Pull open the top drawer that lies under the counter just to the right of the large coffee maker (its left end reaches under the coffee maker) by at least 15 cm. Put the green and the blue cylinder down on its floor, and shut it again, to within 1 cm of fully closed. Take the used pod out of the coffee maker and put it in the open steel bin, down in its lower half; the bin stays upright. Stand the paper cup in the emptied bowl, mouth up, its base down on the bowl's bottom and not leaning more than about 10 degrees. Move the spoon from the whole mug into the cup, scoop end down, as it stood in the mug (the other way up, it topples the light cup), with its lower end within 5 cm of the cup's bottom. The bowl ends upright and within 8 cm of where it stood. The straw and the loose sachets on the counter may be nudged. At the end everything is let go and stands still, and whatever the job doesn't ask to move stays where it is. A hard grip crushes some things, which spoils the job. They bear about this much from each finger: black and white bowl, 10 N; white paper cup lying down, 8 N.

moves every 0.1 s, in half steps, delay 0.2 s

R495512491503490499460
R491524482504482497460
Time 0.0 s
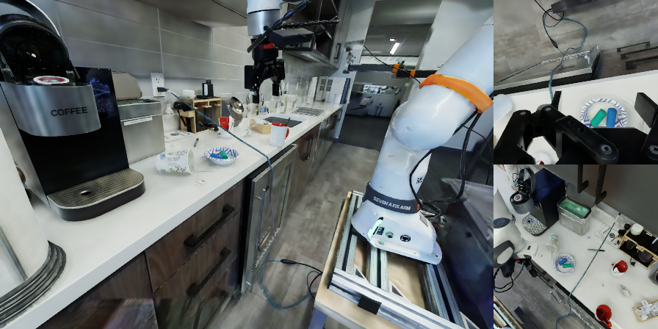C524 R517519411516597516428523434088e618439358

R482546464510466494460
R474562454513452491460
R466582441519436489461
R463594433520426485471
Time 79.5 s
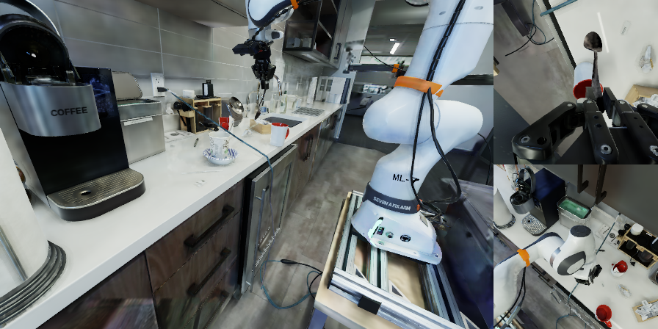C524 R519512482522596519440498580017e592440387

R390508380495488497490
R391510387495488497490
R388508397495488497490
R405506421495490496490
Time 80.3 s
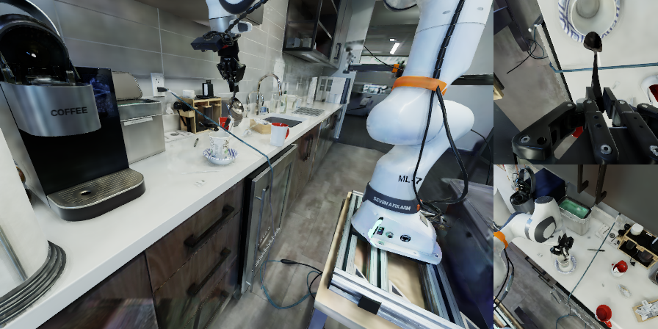C524 R489515449520596522431498573016e587442388

R498496513
R501494512
R500494509
R498496508
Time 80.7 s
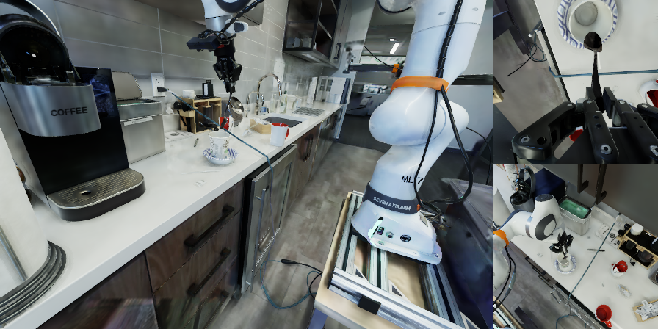C524 R488515449520596521431499573016e585443390

R497498505
hold
hold
hold
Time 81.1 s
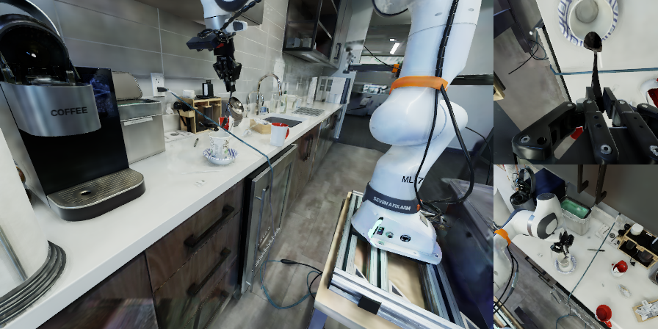C524 R488514450522596520431500573016e585443391

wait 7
R499518497493500505490
R496538494487500509490
R493568492483498512490
R491592491482498514490
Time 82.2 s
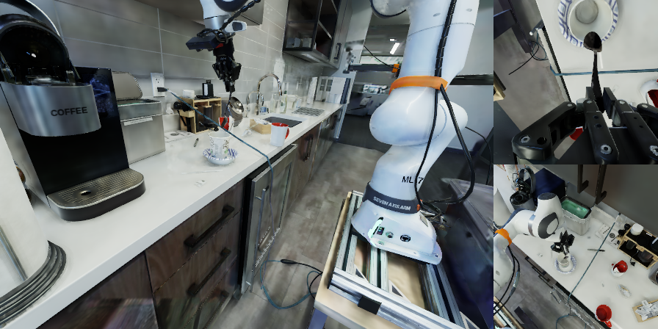C524 R487515450521596519431501573016e584443392

R492604494485498513490
R495608493488498512490
R495598493488498510490
R496588494490500511490
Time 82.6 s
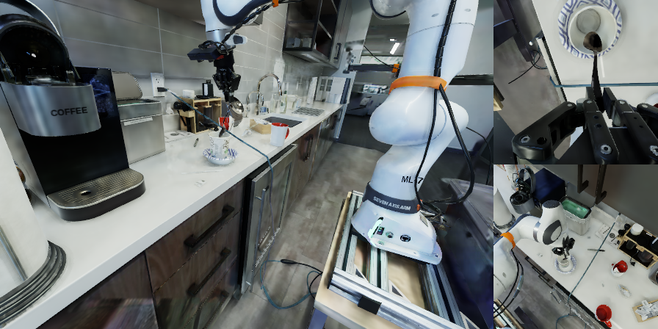C524 R487527450518597514431502572016e585444394

R496576494490502511490
R497568496490502511490
R497564496490502511490
R497562496490502511490
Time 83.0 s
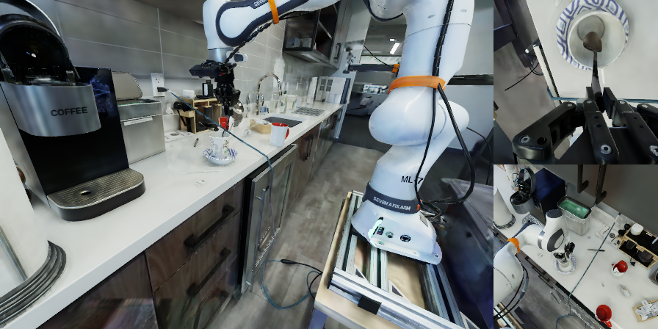C524 R487539449516598512430503571016e584445396

R495546496493502510490
R496532494494502508490
R495518496495504506490
R495510496497504507490
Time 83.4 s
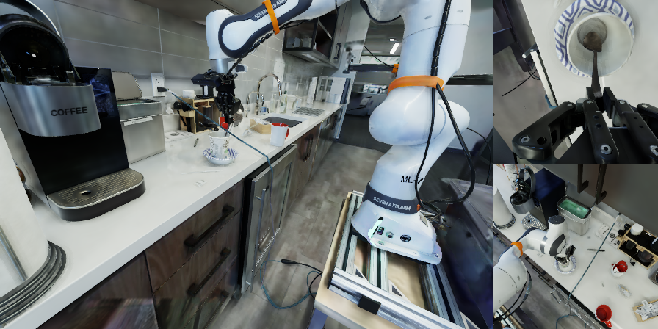C524 R487545450514598510430503571016e584445397

R495508496497504507525
R495508496497504507525
R497508496496504505525
R500506496496502503516
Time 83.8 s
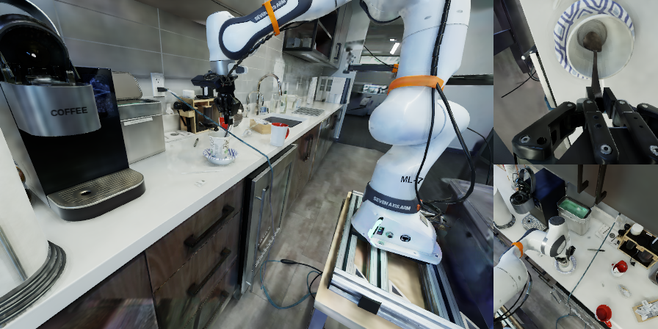C524 R487545449513599510430503571021e584445398

R500502496499500502507
R498500495
R500498496
hold
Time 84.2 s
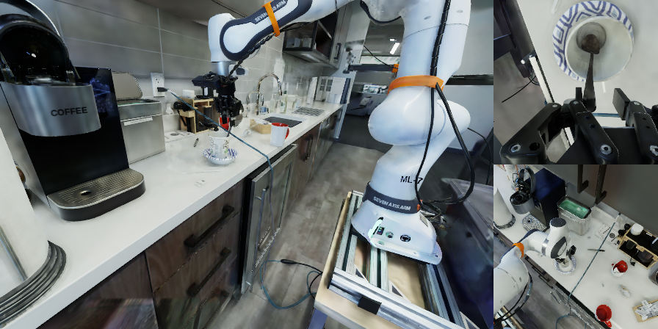C524 R486547449512599508431502572042e584445398

hold
R504498502
R504498502
hold
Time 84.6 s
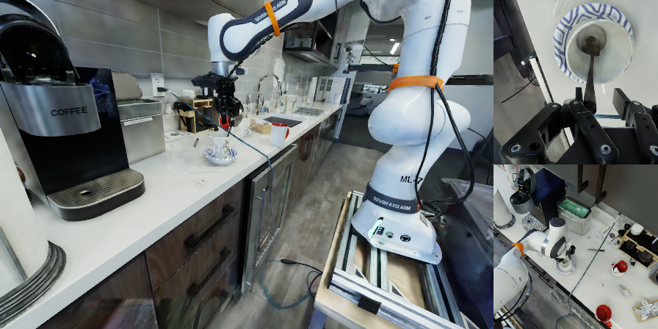C524 R486546449511599508431502572042e585445398

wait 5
R496472498
R493442497
R502412487
R515392478
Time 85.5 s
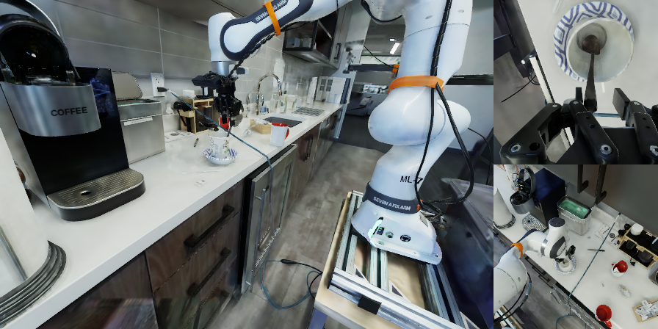C524 R486545449511599509431501572042e585444396

R547392463
R575400450
R587420449
R592436453
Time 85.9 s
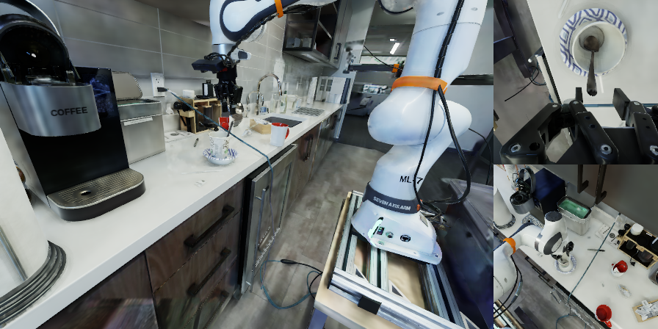C524 R488531445509599507431501572042e588441386

R571462468
R550478484
R529492494
R518498500
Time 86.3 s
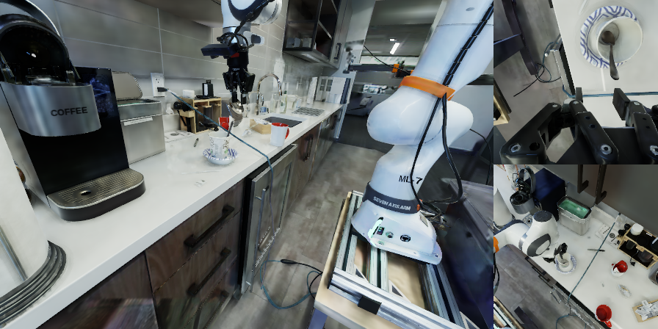C524 R497523439510599509430500572042e592439372

R511500501
R508498502
R504496500
R503496499
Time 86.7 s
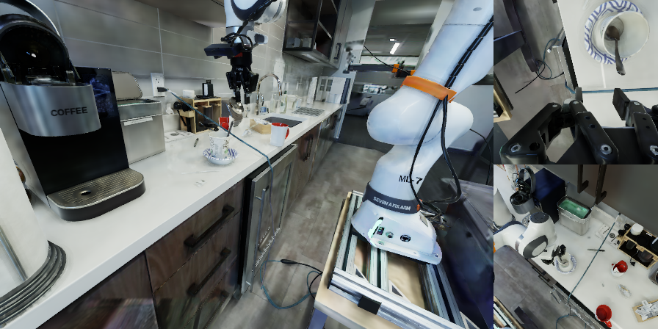C524 R499523439511599510431501572042e593439368

R499496497
R496496498
R496496498
R494496499
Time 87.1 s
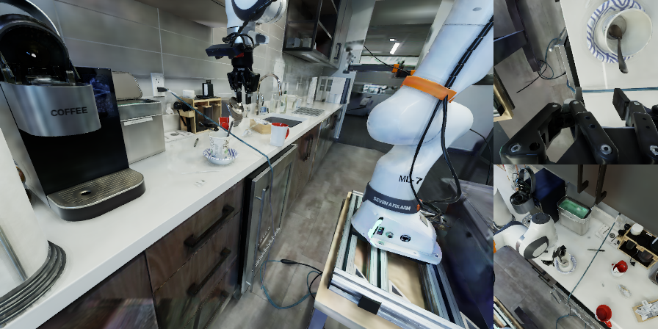C524 R500523439512599509430502572042e593439368

R496498498
R496500498
hold
R496502498
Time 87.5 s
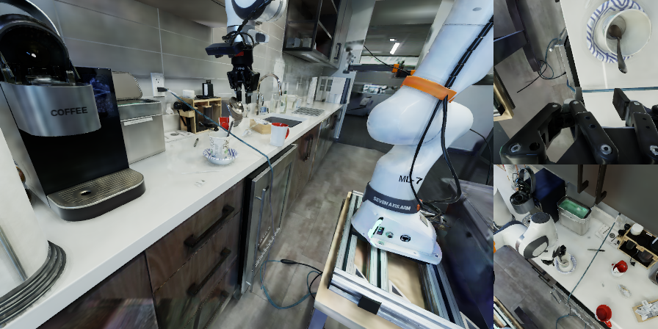C524 R500522439512599509430502572042e593439369

R496502498
hold
hold
hold
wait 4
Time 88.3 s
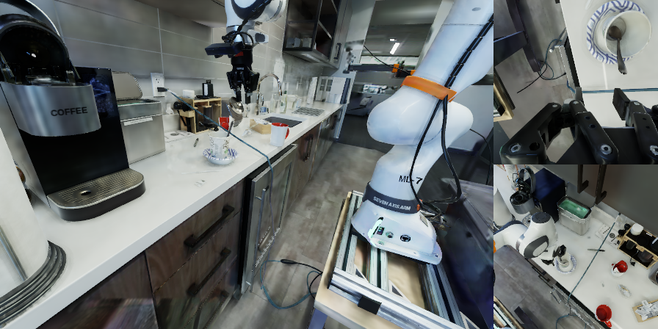C524 R500523439511599508430502572042e593439369

hold
hold
hold
hold
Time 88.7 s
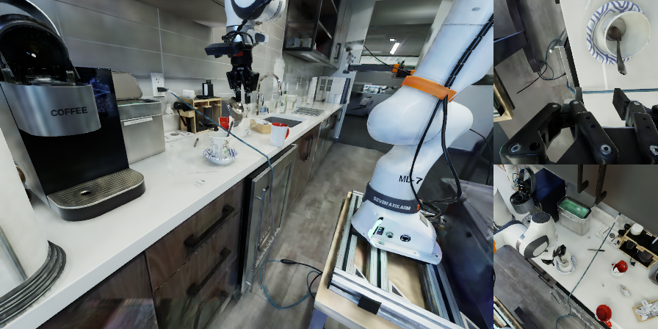C524 R500523438511599508430502572042e593439369

done
